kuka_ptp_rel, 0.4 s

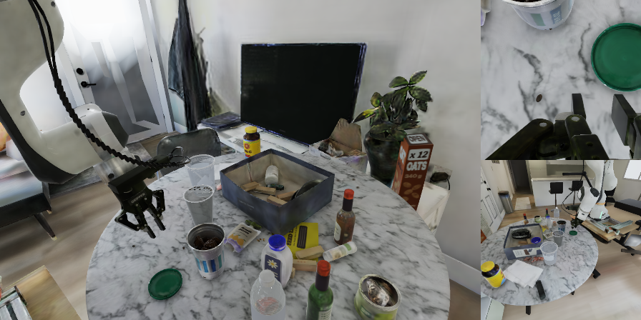R joints -4 10 27 -150 -55 144 -19, 364 105 120, 9 -40 -91, -100 -5 -8, 28. Camera 136 -418 574, 66 59 -46, 64 -77 -7

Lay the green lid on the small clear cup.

PTP_REL {A1 -4.30, A2 2.98, A3 -7.12, A4 -5.61, A5 -10.13, A6 14.62, A7 5.62}
GRIP(27.9)
